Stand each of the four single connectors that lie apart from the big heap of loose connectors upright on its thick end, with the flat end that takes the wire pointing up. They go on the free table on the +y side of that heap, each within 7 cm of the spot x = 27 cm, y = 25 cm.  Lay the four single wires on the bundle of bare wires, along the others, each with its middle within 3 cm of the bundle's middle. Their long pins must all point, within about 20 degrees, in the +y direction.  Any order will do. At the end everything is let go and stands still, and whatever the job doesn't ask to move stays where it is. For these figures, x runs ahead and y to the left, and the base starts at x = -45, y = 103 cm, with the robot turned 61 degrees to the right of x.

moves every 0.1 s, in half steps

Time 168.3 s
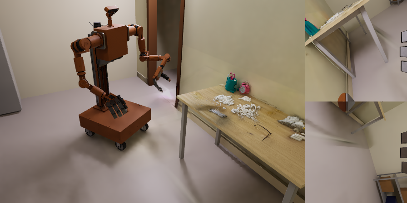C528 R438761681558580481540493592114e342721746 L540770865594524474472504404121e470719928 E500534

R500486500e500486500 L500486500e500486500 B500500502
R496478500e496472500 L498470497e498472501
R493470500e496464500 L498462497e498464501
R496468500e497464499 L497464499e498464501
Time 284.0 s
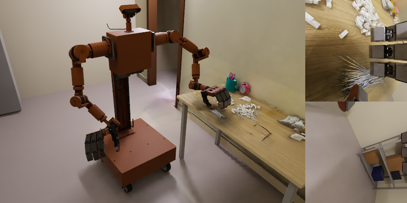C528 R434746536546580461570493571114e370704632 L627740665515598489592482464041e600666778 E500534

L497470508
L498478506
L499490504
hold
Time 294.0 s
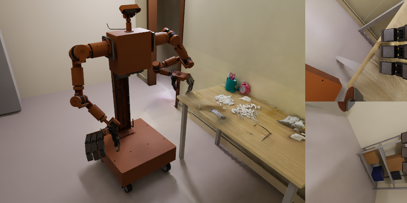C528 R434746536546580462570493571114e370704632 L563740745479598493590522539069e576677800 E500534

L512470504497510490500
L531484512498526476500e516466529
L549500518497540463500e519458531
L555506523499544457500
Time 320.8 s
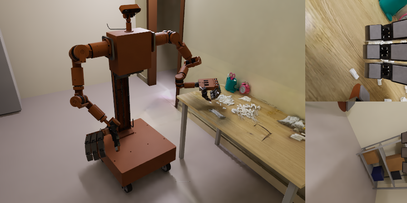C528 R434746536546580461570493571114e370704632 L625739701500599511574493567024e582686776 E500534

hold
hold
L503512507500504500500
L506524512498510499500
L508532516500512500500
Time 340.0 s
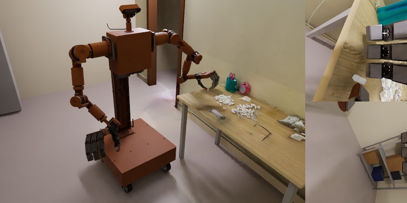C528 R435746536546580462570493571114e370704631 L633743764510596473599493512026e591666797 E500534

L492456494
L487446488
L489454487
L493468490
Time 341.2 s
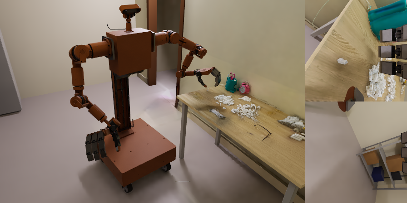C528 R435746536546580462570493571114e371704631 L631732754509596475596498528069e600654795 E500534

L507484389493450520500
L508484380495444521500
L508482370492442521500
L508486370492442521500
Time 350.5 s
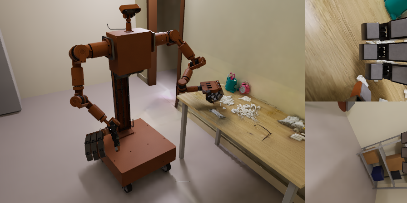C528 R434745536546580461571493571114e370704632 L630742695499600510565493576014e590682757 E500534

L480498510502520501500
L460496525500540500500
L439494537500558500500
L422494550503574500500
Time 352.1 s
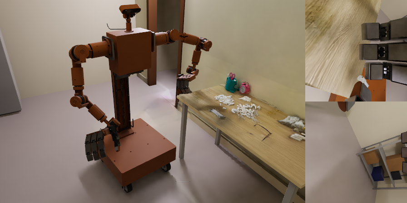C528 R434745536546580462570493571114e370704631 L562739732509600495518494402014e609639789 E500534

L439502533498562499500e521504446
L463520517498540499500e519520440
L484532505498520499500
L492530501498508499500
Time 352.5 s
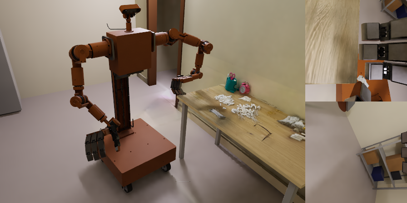C528 R434745536546580462570493571114e370704631 L556744736509599492493493401014e612642780 E500534

L496526502
L499514502e504516474
Le506506477
hold
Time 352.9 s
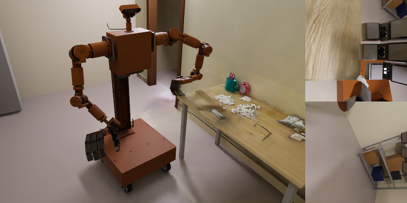C528 R434745536546580462570493571114e370704631 L555746737508599493491494401014e612645777 E500534

hold
hold
hold
L504504495500494500500
L509510491500490500500
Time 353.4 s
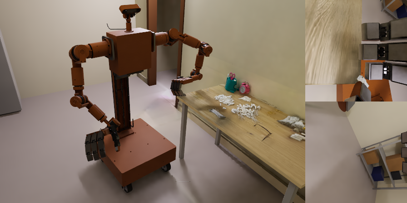C528 R434745536546580462570493571114e370704631 L556747735509599492494493400014e612645777 E500534

L507514493500494500500
L501514498e502516474
L500508500e502510477
hold
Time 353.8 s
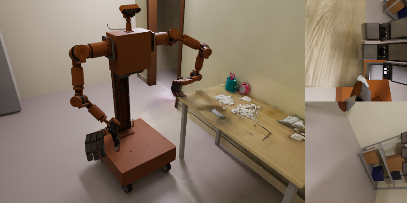C528 R434745536546580462570493571114e370704631 L556748735508599493496493400014e612647774 E500534

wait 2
L499500504
L499500509
L500500507
hold
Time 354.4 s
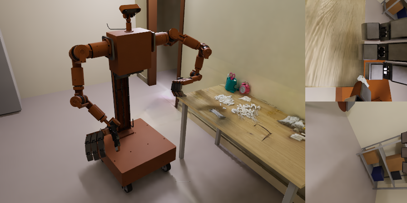C528 R434745536546580462570493571114e370704631 L556748735509599492496492400014e612648774 E500534

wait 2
L499500504
L499500509
L497502508
hold
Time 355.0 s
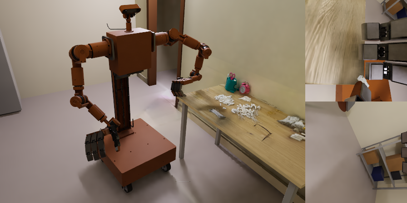C528 R434745536546580462570493571114e370704631 L556748736509599491496491400014e612648775 E500534

hold
hold
L500500500502498501513
L502500501502498501513
hold
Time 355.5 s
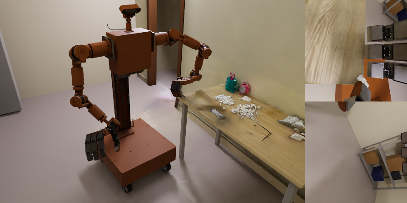C528 R434745536546580461570493571114e370704631 L556748736508599492497492400026e612648775 E500534

hold
hold
hold
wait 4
L499488502
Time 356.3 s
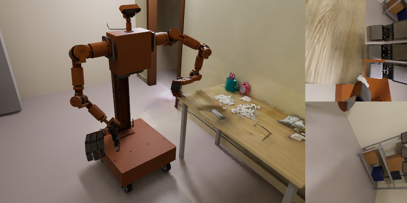C528 R434745536546580461570493571114e370704631 L556748736508599492497492400026e612647775 E500534

L499478504
L499480504497502490500
L494480501494504484500e514460498
L485486504490508463500e515440506
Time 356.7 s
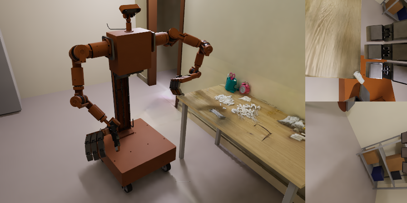C528 R434745536546580461571493571114e370704632 L555745738519598489493490401026e613640777 E500534

L476492502484512444500
L469498505481514430500
L468502507479512423500
L472510512479510423500e485496541
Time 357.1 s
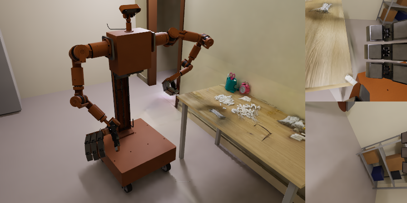C528 R434745536546580461571493571114e370704632 L549744737563571469476480405026e613630786 E500534

L474520516478506425500e479536536
L474520516482504436500
L470524521486502441500e458574544
L490520517492502457500e470554528
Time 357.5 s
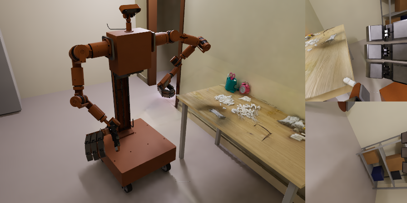C528 R434746536546580461571493571114e370704632 L547747738586532459464480409026e608638793 E500534

L501520516498500476500e481534516
L514514505500498493500
L518506496
L511502495
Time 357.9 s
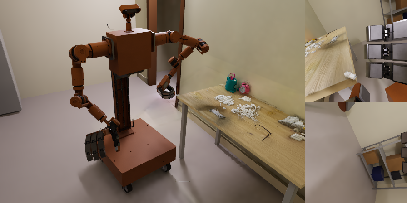C528 R434746536546580461570493571114e370704631 L548749739588528460464482408026e606641794 E500534

L504500498
hold
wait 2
L512498494500502497500
L523498489
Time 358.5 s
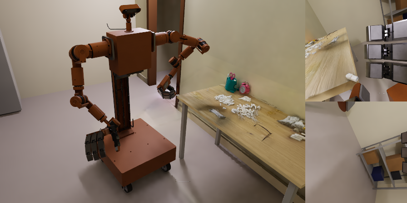C528 R434746536546580461570493571114e370704631 L550749738588527460464482409026e606640794 E500534

L525500489
L524502490
L514502495
L504500498
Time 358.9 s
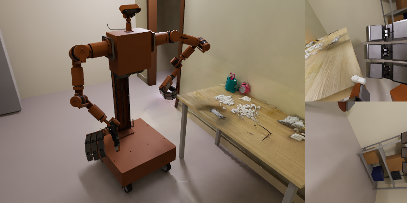C528 R434746536546580461570493571114e370704631 L553750737588526460463482409026e607638794 E500534

hold
hold
L500500500500502500488
L500500500501502498488
hold
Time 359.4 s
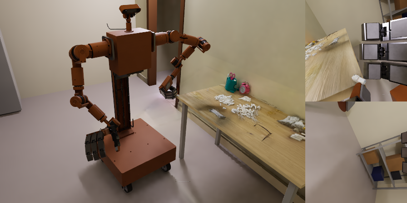C528 R434746536546580461570493571114e370704631 L554750736587525458462482409014e607638794 E500534

hold
hold
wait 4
L500484500
L500470500
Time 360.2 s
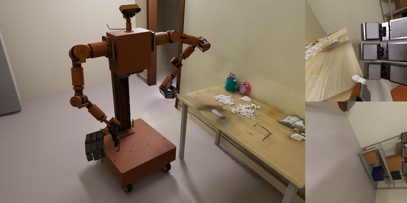C528 R434746536546580461570493571114e370704631 L554748737588526459462483409013e607636794 E500534

L500468500
L501472498
L502484501
L502496501
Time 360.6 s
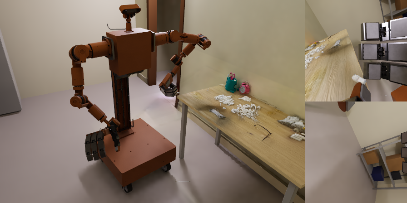C528 R434746536546580461570493571114e370704631 L554743737588526459462483409013e608632796 E500534

hold
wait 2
L501490498499498502500
L503478500
L527478507491488513500
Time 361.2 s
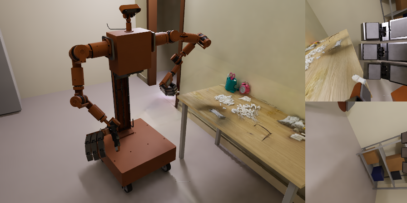C528 R434746536546580461570493571114e370704631 L555741737588528461465480408013e608630796 E500534

L551480512482476524500
L578474512470464535500
L598472521464454546500
L608470524463450552500
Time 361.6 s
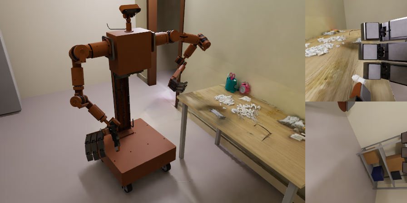C528 R434745536546580461570493571114e370704631 L573736741585547479502456410013e608633795 E500534

L609472527461448554500
L612478529461448554500
L611484528460448555500
L613488527461446554500
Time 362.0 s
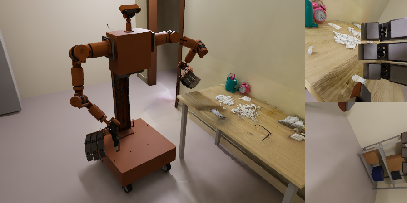C528 R434745536546580461570493571114e370704631 L596732747564576491554447435013e604647794 E500534

L611490528464446553500
L615496529463446552500
L617500530464444550500
L612502529465446549500
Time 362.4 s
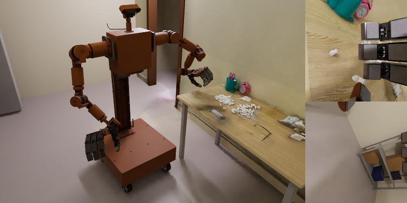C528 R434745536546580461570493571114e370704631 L620731752532594486591466477013e600656794 E500534

L609506530467448550500
L590508525474458540500
L577510523479464532500
L545526513489480519500
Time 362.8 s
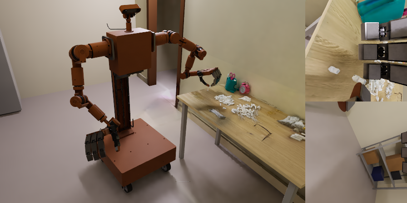C528 R434745536546580461570493571114e370704631 L637733757510596474599492509013e599656794 E500534

L520542507496492505500
L503538500
L500528500
L500514500
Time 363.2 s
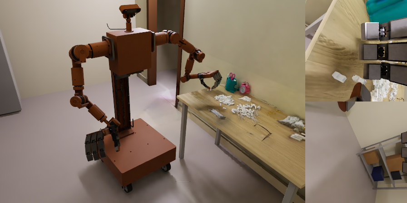C528 R434745536546580461570493571114e370704631 L639740756509596473599493511013e596662794 E500534

L499504502
hold
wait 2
L496506499
L492514501500498500500
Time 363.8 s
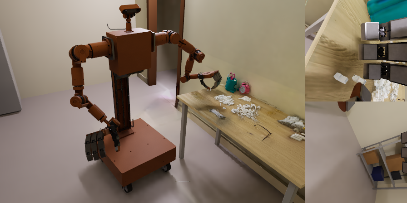C528 R434745536546580461570493571114e370704631 L638741757509596473599493511013e595663794 E500534

L492516501
L492516501
L497512500
L500512500
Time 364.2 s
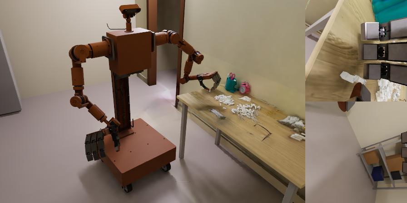C528 R434745536546580461570493571114e370704631 L637744757510596473599493511013e593666793 E500534

L500506500
hold
hold
hold
L500500500500498500514
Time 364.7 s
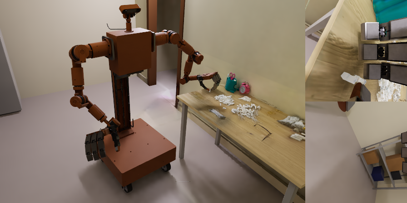C528 R434745536546580461570493571114e370704631 L637744757510596473599493512019e593667793 E500534

L500500500500498500514
hold
hold
hold
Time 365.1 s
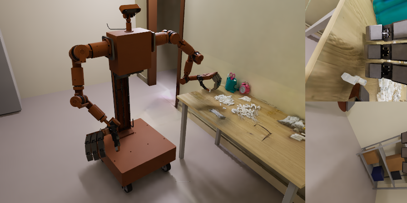C528 R434745536546580461570493571114e370704631 L637744757510596473599493512026e593666793 E500534

hold
hold
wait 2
L497486500
L496472499
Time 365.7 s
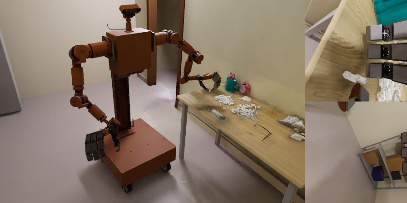C528 R434745536546580461570493571114e370704631 L636742758510596474599494513026e595664794 E500534

L492456494
L488446486
L489454487
L493468490
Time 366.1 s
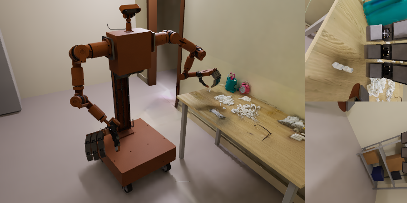C528 R434745536546580461570493571114e370704631 L634734755510596473599493513026e599657795 E500534

L496486495
L498496499
hold
hold
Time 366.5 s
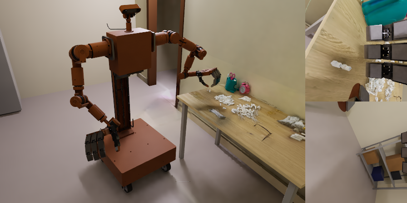C528 R434745536546580461570493571114e370704631 L634733755510596473599494513026e600655795 E500534

L499498487503498502540
L498498476504496505540
L497494446505490506516
L495494422510482510500
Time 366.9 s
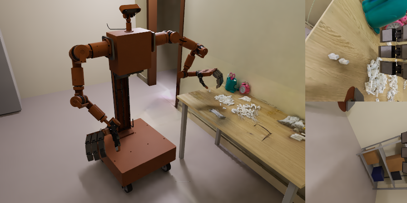C528 R435745536546580462570493571114e370704631 L633733748508597479598496519069e602652794 E500534

L492488398511478513500
L493486384513476517500
L492486378513476517500
L492488378513474517500
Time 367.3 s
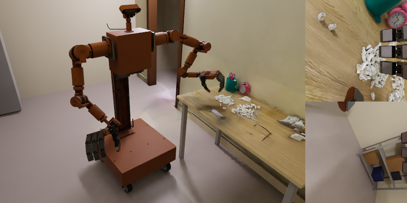C528 R435745536546580462570493571114e371704631 L632730726501600491593502537069e606648788 E500534

L491492377513474517500
L491492380513476517500
L489492376511474515500
L489494379511474515500e503542381
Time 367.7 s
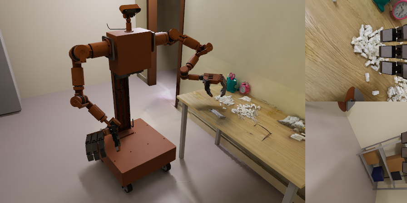C528 R435745536546580462570493571114e371704631 L630729701490600501583508555069e607656772 E500534

L489498396509478514500e500528388
L489498413509484511500
L494512444504490508500
L497528470502494504500
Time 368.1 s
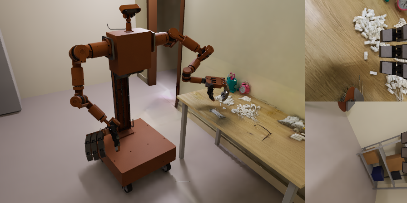C528 R434745536546580461571493571114e370704631 L629730683483599504577510563069e606661754 E500534

L499528492
L498522499
L500512500
L500504500
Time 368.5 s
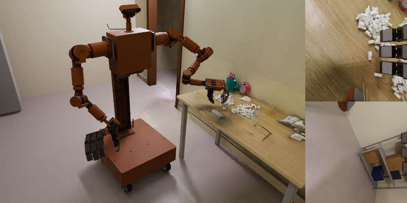C528 R434745536546580461571493570114e370704632 L629734684483598506576510564069e605664752 E500534

hold
hold
L500514500499502502500
L498528499
L497534500500504500500
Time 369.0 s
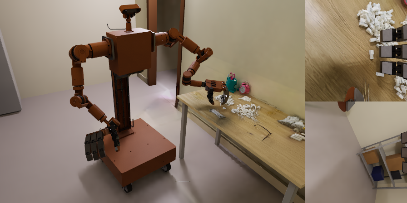C528 R434745536546580461571493570114e370704632 L629738683482598505577511563069e604665752 E500534

L497532500
L499526502
L500520500
L486512502
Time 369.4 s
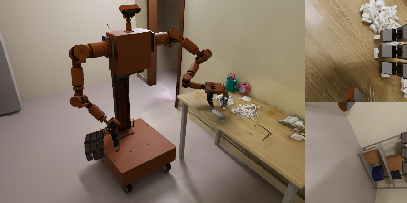C528 R434745536546580461571493570114e370704632 L629742683483598505577510563069e602667752 E500534

L472504505
L450502508
L433502511
L429502510
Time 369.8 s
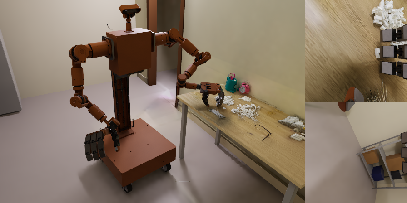C528 R434745536546580461571493570114e370704632 L619743685483598505577510563069e600671750 E500534

L433502511
L451502507
L468500504
L485488504
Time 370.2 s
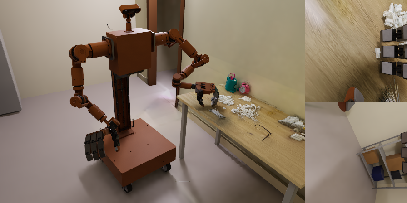C528 R434745536546580461571493570114e370704632 L609743686483598505577510563069e597674749 E500534

L496474502
L509476504500512497500
L519484508499524494500
L536492516500542490500
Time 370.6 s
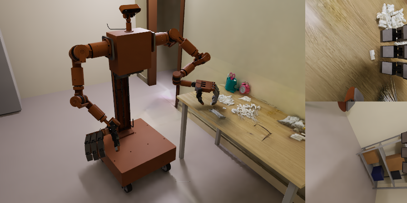C528 R434745536546580461571493570114e370704632 L611740688486599507585509552069e601669754 E500534

L546498521499554484500
L550500526500556483500
L549500525499558484500
L544498521500548486500
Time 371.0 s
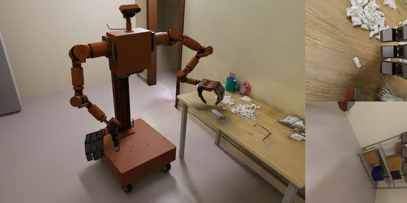C528 R434745536546580461571493570114e370704632 L620739692500600508599499514069e609655769 E500534

L535498520501538488500
L520498510499524492500
L513500507502514494500
L508500503500508497500
